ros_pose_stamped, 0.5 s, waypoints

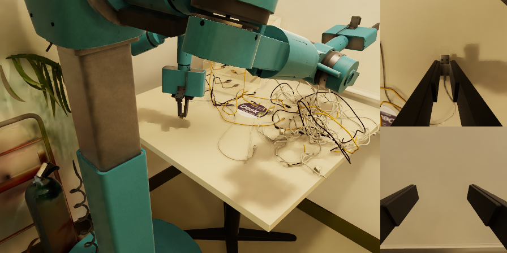R 897 -254 318, 99 -4 15, -6 -99 11, 71. L 329 72 64, -11 -6 -99, -50 86 0, 14. Camera -332 -653 616, 59 61 -53, 72 -69 0
right_pose: {position: {x: 0.8972, y: -0.2538, z: 0.3184}, orientation: {x: 0.652, y: 0.022, z: 0.756, w: 0.058}}
right_gripper: {position: 0.0714}
left_pose: {position: {x: 0.3289, y: 0.0716, z: 0.0637}, orientation: {x: 0.260, y: -0.963, z: 0.016, w: 0.064}}
left_gripper: {position: 0.0136}

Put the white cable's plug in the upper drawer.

right_pose: {position: {x: 0.8972, y: -0.2539, z: 0.3187}, orientation: {x: 0.651, y: 0.022, z: 0.756, w: 0.057}}
right_gripper: {position: 0.0719}
left_pose: {position: {x: 0.4118, y: 0.0865, z: 0.0896}, orientation: {x: 0.479, y: -0.877, z: 0.004, w: 0.015}}
left_gripper: {position: 0.0000}
